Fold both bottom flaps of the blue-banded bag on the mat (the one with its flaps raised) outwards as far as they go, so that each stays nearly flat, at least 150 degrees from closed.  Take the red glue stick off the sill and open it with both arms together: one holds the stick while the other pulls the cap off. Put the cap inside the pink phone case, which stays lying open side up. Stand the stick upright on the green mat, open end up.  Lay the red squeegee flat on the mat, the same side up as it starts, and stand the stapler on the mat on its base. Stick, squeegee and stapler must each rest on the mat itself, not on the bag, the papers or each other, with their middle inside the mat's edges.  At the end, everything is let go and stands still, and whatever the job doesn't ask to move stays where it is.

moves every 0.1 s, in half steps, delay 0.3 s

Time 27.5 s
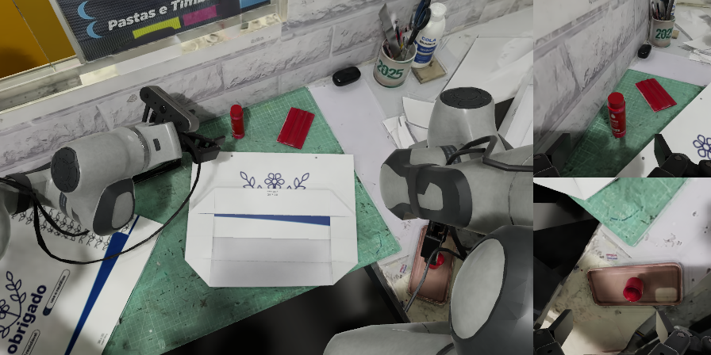C563 R586729328512595472548519586088e563584261 L476724393556557560573502432088e396637271

hold
hold
hold
hold
hold
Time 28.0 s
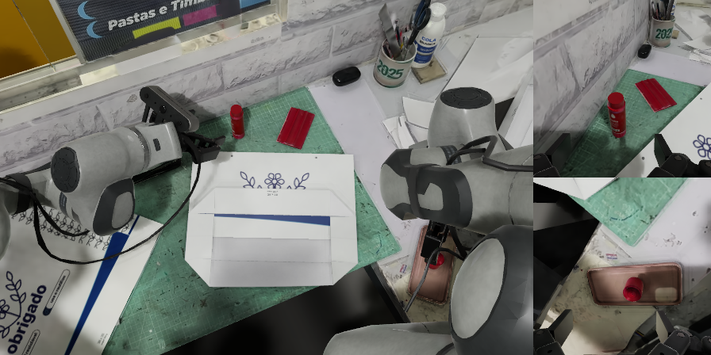C563 R586729328512595472548518586088e563584261 L476724393556557560573502432088e396637271

done
